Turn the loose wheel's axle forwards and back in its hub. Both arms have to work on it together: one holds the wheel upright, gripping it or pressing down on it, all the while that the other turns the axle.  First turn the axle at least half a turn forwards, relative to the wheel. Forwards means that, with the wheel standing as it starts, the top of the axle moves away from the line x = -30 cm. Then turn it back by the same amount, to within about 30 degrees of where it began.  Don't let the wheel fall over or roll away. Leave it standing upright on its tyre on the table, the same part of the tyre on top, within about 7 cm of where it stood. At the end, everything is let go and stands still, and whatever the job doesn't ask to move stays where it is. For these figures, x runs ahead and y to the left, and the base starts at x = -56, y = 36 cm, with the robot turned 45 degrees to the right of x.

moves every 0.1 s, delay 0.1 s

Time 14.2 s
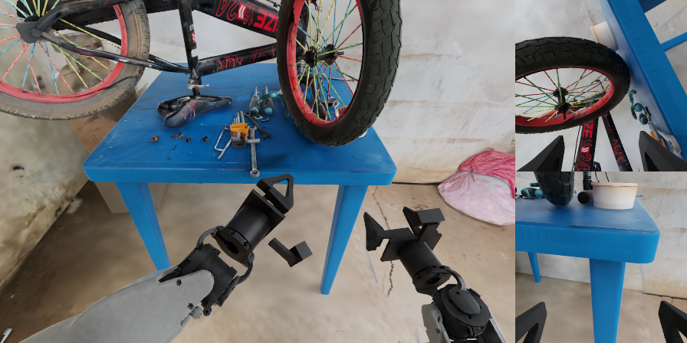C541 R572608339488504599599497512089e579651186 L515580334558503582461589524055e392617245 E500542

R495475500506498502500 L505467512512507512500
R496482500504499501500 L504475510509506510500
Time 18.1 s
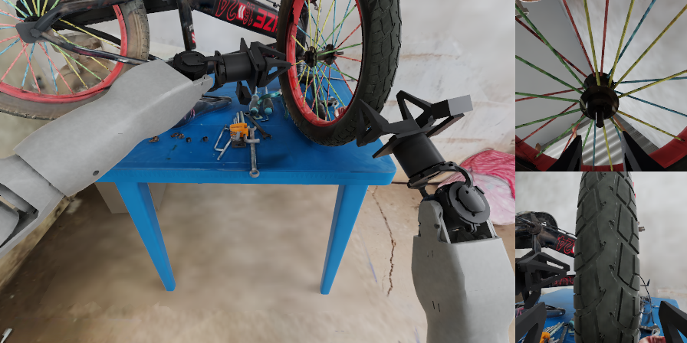C541 R556547356467457584593500536089e576649235 L520544399593500536467461586031e406570294 E500542

R498495510500501500493 L512499503500501500494e505489506
R497497511 L512501504e504487506
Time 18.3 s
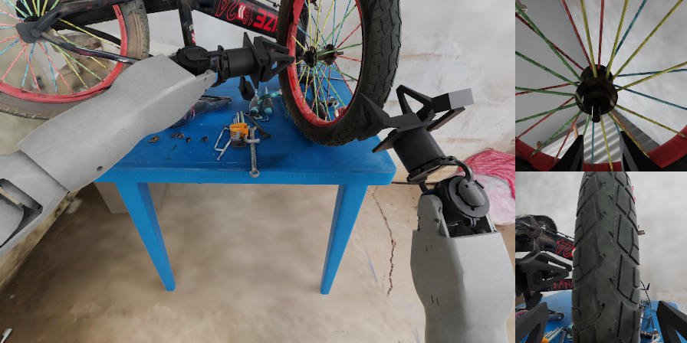C541 R555547358467457584593500536082e575649237 L522544399593500536467461586025e407569295 E500542

R498495509 L510498502
R500497505 L506490501
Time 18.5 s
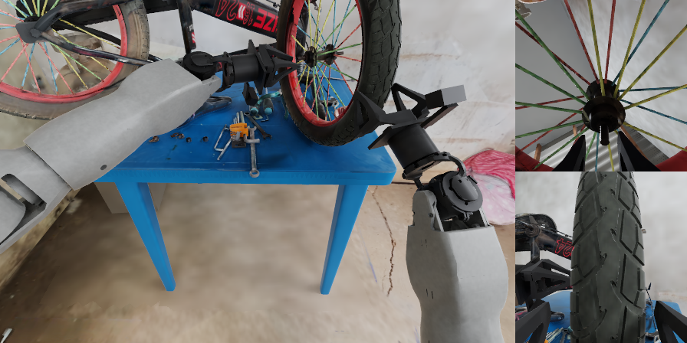C541 R555545359468457584593500536082e575648239 L523545400593501535468461586025e408567296 E500542

R500499505 L507496501
R500499506 L508500502
